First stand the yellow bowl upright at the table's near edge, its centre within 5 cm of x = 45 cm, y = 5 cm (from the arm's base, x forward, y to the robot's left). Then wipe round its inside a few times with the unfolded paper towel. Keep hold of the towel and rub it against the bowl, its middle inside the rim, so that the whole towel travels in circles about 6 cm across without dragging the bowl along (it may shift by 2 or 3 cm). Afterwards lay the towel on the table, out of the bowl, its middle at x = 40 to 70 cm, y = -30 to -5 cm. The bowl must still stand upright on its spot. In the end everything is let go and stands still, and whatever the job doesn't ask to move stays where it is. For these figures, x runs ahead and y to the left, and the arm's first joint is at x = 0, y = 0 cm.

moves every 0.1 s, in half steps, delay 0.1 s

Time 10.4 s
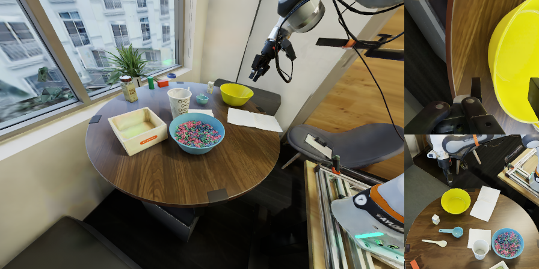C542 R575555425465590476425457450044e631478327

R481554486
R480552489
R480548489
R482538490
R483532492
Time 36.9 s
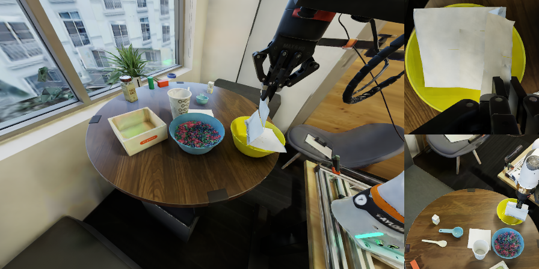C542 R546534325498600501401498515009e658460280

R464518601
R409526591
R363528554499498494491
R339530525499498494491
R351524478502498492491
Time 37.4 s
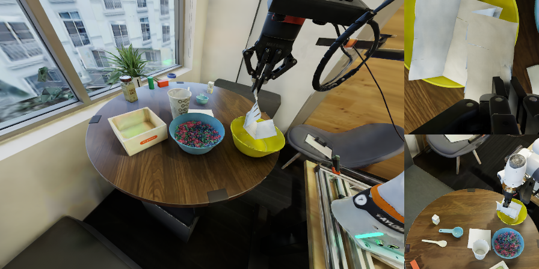C542 R541536339497600499401497515009e651461285

R369518441503500495491
R426504408505502495491
R476492393505502495491
R543480405507504495491
R597474419507504495491
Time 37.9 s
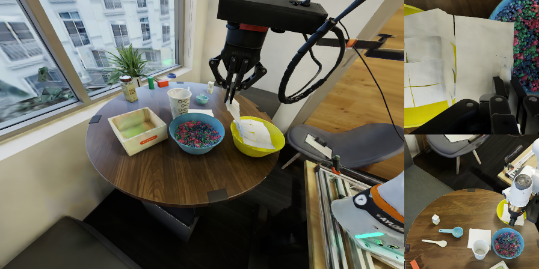C542 R523539325498600497401498513009e640462289

R644474457507504495491
R671472486505504495491
R660478528503504497491
R640486563
R596496556
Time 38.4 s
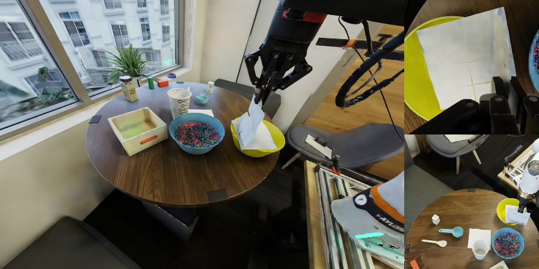C542 R542534321498600500401498515009e656460281

R558504535
R529506508
R513506495
R510502494
R510500494
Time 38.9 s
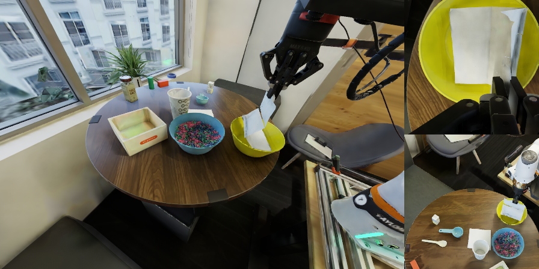C542 R551534328498600500401498515009e662461279

R507500495
R507500495
R505498497
hold
R502496502
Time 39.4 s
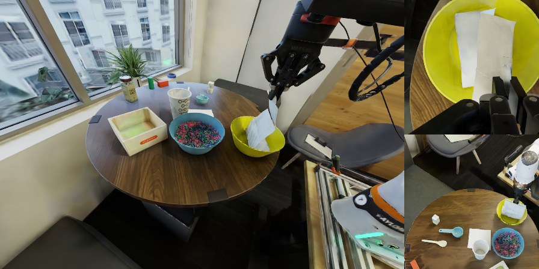C542 R552535326499600499401499515009e662461279

R501496504
R501498506
R501498506
R499498504
hold
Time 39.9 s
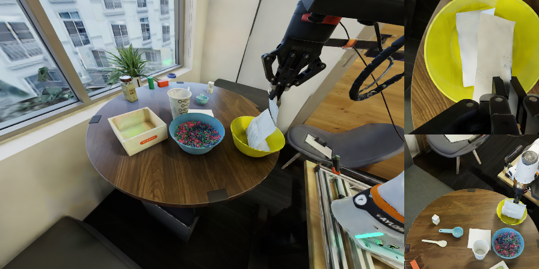C542 R552534327500600500401500514009e663461279

hold
hold
hold
hold
hold
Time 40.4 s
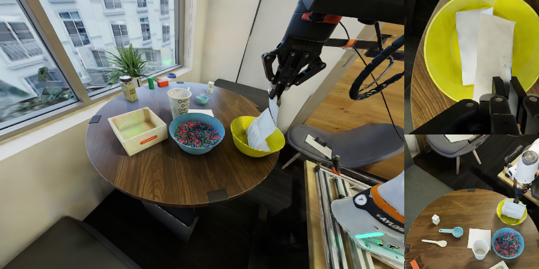C542 R552534327500600500401500514009e663461279

hold
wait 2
R500468502
R500436502
R500386502
R499348504
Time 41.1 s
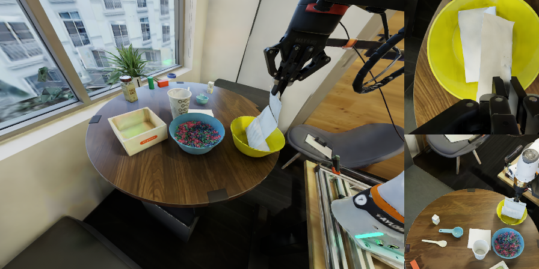C542 R552530327500600500401500514009e663461279

R520338523
R538342543
R573396579
R598446607
R619490624
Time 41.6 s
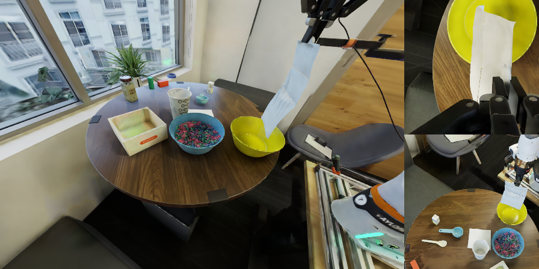C542 R560503333500600501401500516009e664461279

R628512628
R628532620
R625546613
R583584579
R540616552503496503492
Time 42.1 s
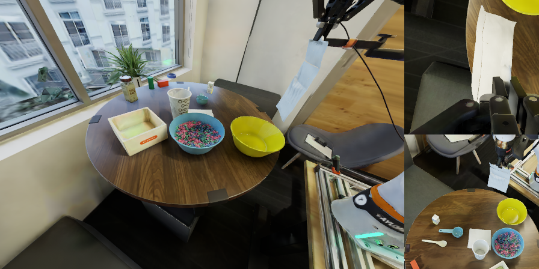C542 R583505357501600498401502517009e668461280

R484636525503494503492
R450640512505494503492
R412612512505494503492
R382584517505496505492
R355580520
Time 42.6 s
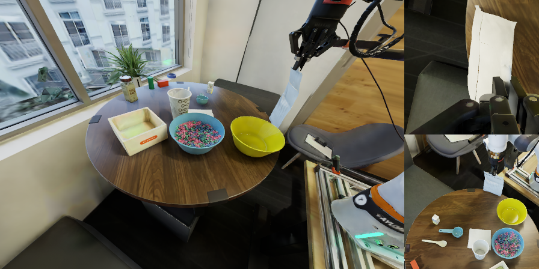C542 R581525363502600499401502515009e666461281

R340588523
R335606524499502506492
R335620526497504505492
R347636526497504505492
R355644526497504505492
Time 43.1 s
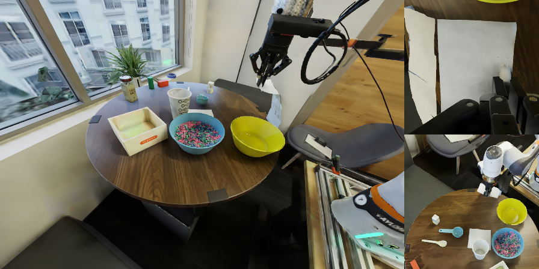C542 R556543366502600501401502513009e649461291

R375646522497504505492
R388644519496504507492
R413622514496504507492
R434600510496504507492
R452578506498504508492
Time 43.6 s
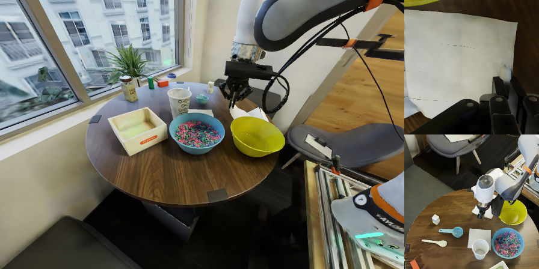C542 R539569369504600501401504513009e630467301

R460562504498504510492
R469540500498504510523
R474522498498504510523
R478508497498506510521
R480502496498506510512
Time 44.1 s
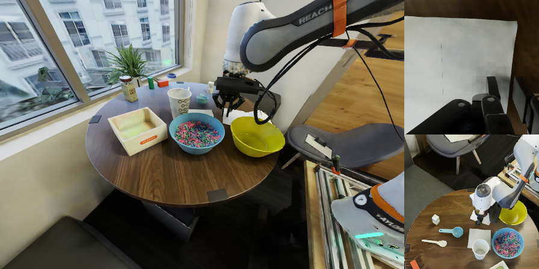C542 R535579370504600501401504513023e624470305

R480500496496504509500
R483502494496504509500
R486502497498504508500
R492504498
R500504500
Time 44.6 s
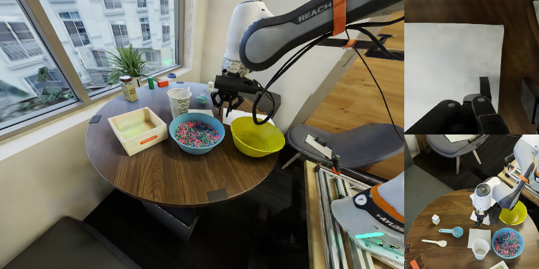C542 R533579370500600500401500515031e624470305

R504504499
R506504499
R504502499
hold
hold
